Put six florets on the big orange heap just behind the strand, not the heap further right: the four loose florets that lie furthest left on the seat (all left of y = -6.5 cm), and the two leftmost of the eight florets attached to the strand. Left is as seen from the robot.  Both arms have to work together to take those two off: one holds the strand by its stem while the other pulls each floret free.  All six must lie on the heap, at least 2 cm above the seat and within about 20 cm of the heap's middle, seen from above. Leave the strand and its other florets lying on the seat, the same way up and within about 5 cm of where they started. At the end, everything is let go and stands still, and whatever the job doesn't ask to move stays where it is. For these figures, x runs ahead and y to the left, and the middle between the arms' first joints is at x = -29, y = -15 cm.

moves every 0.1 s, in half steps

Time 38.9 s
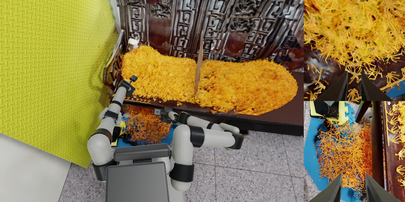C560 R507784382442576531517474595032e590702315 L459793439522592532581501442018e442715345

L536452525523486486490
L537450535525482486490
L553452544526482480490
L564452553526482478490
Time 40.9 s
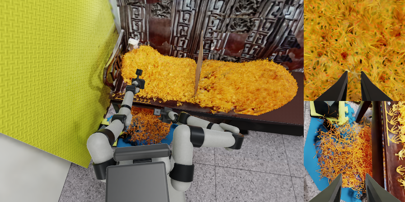C560 R507784382442576531517474595032e590702315 L480786458533563570593491464018e454720344

L510494503502502500508
L508492503502502498507
L508496501
L506496502
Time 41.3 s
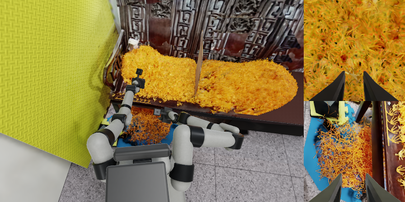C560 R507784382442576531517474595032e590702315 L480785459534562571593491464025e454720345

L504498500
L504498500
hold
hold
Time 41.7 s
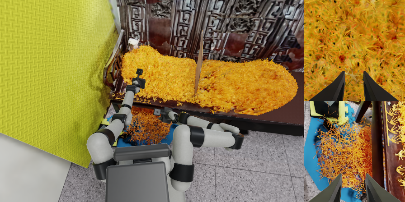C560 R507784382442576531517474595032e590702315 L481785458534562571593491463025e454720345

hold
L496494500
L494490500
L486468499
L479462490
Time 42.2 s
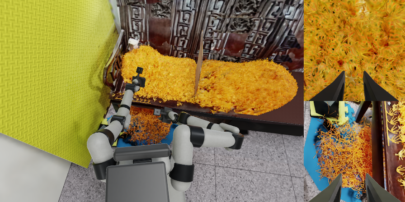C560 R507784382442576531517474595032e590702315 L481779459536561571592490462025e452723343

L465478487498484506513
L453504482493470510513
L448522468491466509508
L441524459493464508500
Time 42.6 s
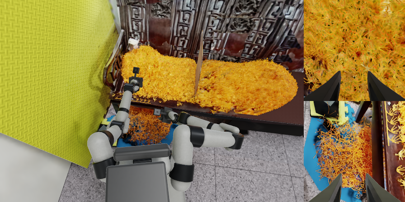C560 R507784382442576531517474595032e590702315 L472777455518564574598495480037e450730338

L458512473498476506500
L454520468498480506500
L441522463500476506500
L435522461501472508500e518548455
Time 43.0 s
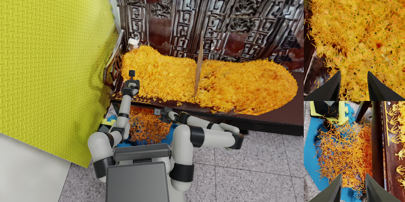C560 R507784382442576531517474595032e590702315 L462779450504564577600499496037e450738331

L435530459500474506500e526546456
L437528459502474504500
L437520461504474504500
L456514473502482504500
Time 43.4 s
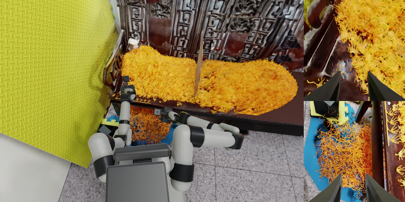C560 R507784382442576531517474595032e590702315 L451783442489563577599502512037e454746323

L452514476502482502500e532518474
L440514473506478502500e540520471
L434518467508476501500
L464522473502486500500
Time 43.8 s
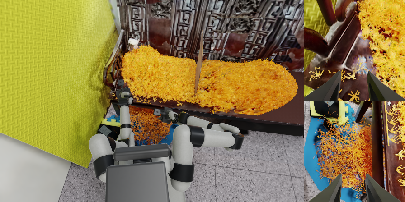C560 R507784382442576531517474595032e590702315 L441786437479560577597502525037e459749319

L452518478502482502500e531504488
L437512481506476502500e540500495
L435512481508474499500
L467514485504484498500
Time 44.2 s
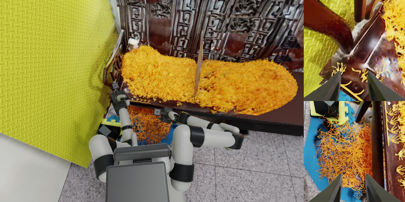C560 R507784382442576531517474595032e590702315 L429788434467557575592503539037e464749318

L466512493502482498500
L466512501502480496500e530476526
L464514501502480496500e530474530
L481500511504486496500
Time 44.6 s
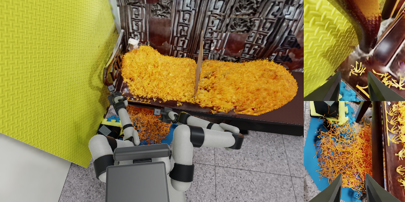C560 R507784382442576531517474595032e590702315 L421792432458557571586501550037e467746321

L491498511502492496500
L492504505
L494512504
L500516502e507490511
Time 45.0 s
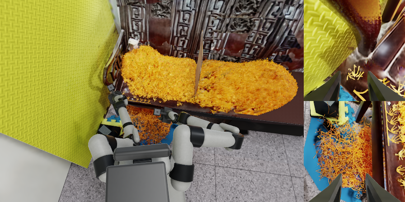C560 R507784382442576531517474595032e590702315 L421794434457557570585500552037e467745323

L496512502e509490511
L502508506
L505506508
L500506506
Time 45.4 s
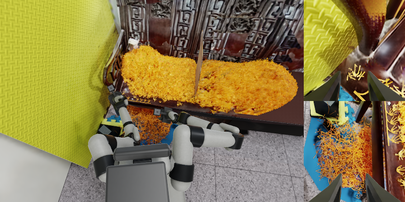C560 R507784382442576531517474595032e590702315 L421796434457557570585499553037e468743325

L498506502
hold
hold
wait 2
L497512508508508507500
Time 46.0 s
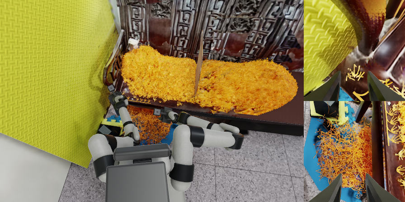C560 R507784382442576531517474595032e590702315 L421796435457556571585499552037e467743325

L495526514513518511500
L495534508508514507500
L492532501
L498514506
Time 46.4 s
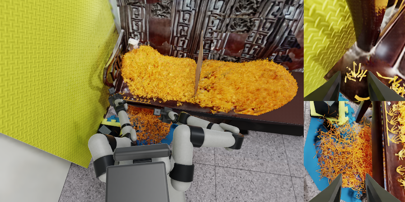C560 R507784382442576531517474595032e590702315 L420802436461552576589500546037e463744325

L497496512
L497502508
L496512500e501488512
L496508498498498500463e505490510
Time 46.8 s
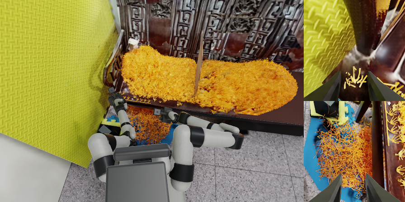C560 R507784382442576531517474595032e590702315 L419803437460551576589500546031e462743327

L502502502500500500463
L510502503500502498477
L506502500500500500483
L504502500500500500483
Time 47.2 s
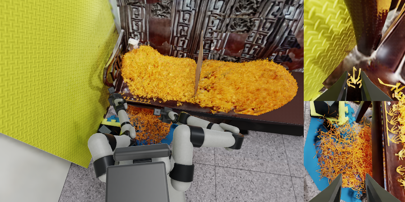C560 R507784382442576531517474595032e590702315 L419803438460551576589500546018e462742327

L504500500500500500483
L506490496
L507478492
L509458489
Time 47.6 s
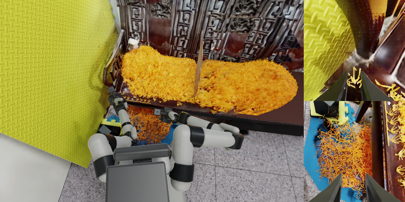C560 R507784382442576531517474595032e590702315 L419799437460550577589500546018e465743326

L511456483
L507476485
L503498492
L502508496
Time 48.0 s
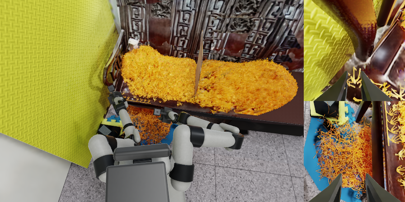C560 R507784382442576531517474595032e590702315 L420793436460549577588500547018e469745322

L502504498
L500504498
L500504498
L500504498
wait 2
L524492500502510498490
L548480500504520496490
L562474505506520498490
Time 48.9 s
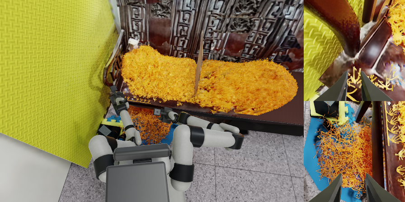C560 R507784382442576531517474595032e590702315 L427792436468549581592498538018e470747319

L562474509504518498490e496516476
L567476513504518498490e491514481
L533480509504510500490
L531484508502508500490
